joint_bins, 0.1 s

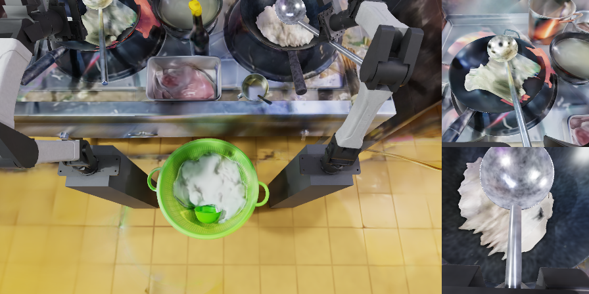R joints -7 117 89 -35 -23 -39, 464 -414 125, 46 34 -82, 61 -80 1, 16. L joints -1 72 72 -40 1 1, 342 396 304, 77 -2 -64, -3 -100 0, 73. Camera -225 -29 985, 30 -1 -95, -1 -100 1

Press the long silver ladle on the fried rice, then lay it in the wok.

129 129 127 131 126 129 0 128 128 128 128 128 128 251
